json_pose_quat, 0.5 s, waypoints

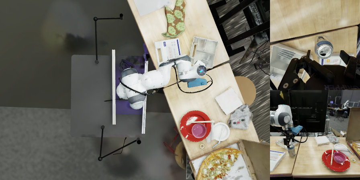R 393 140 136, 0 -1 -100, -98 -18 0, 88. Camera -68 25 1988, 3 -1 -100, 100 1 3
{"arm": {"position": [0.393, 0.140, 0.136], "rotation": [0.003, 0.767, -0.641, 0.005], "gripper": 0.088}}

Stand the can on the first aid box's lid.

{"arm": {"position": [0.389, 0.144, 0.090], "rotation": [0.000, 0.768, -0.641, 0.000]}}
